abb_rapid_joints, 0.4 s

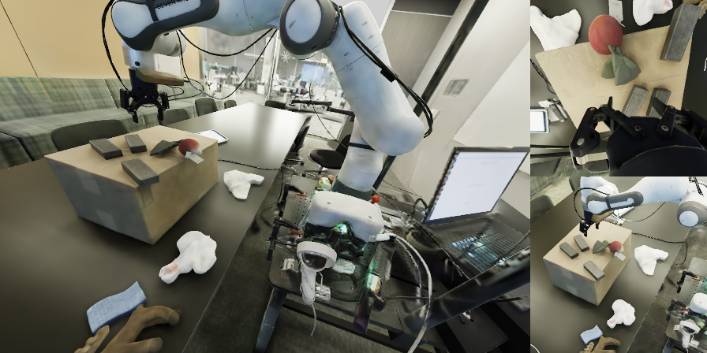R joints 6 42 -1 -68 3 114 15, 765 72 373, 6 5 -100, 20 98 6, 88. Camera 196 563 595, 17 -83 -53, -95 -29 15
MoveAbsJ [5.5,41.5,-1.3,-67.5,3.1,113.6,14.9], vmax, fine, tool0;
g_MoveTo 88.3;

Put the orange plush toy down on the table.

MoveAbsJ [5.5,19.9,-1.4,-99.1,-0.2,119.9,7.4], vmax, fine, tool0;
g_MoveTo 88.6;
